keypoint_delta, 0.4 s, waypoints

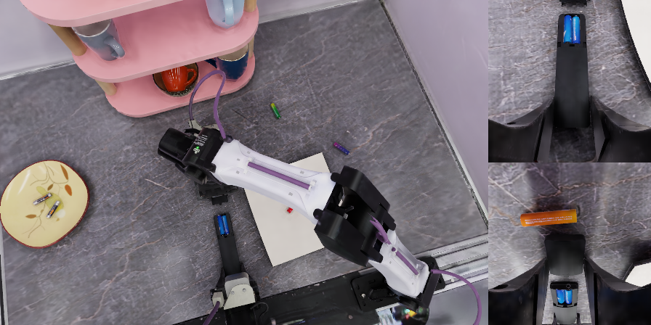R -57 733 137, -2 100 9, 97 0 22, 37. L -21 727 -38, -20 37 91, 98 -1 22, 38. Camera 746, 1 96 28, 100 -1 0

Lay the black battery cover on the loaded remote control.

R500449490536501508464501492 L500500500463500492537499509
